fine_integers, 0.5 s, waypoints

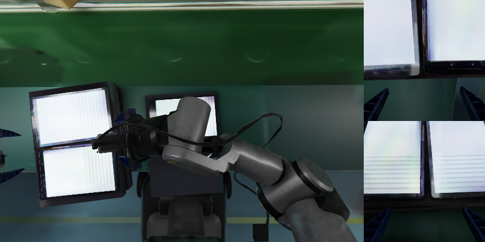R 269 184 175, -8 70 -71, 99 11 0, 98. L 232 492 174, 4 -27 -96, -99 -11 -1, 97. Camera 300 -1 734, 4 1 -100, -1 -100 -1
26905,18382,17485,-16514,-18487,-6804,9750,23195,49208,17413,22034,-19680,3156,9718

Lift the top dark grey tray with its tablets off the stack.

26796,18803,17217,-16514,-18541,-6757,9956,22682,50071,17477,22073,-19568,3102,10020
